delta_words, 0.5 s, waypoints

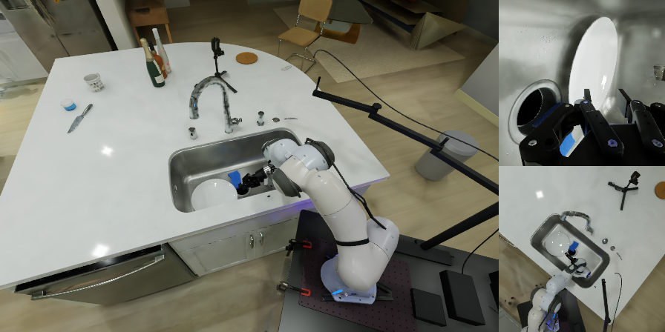R -47 1116 693, -83 51 -21, -49 -86 -15, 40. Camera 978, 0 80 60, 100 0 0

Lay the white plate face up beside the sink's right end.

R right 29 down 23 away 13 tipnear 1 cw 3 tipright 2
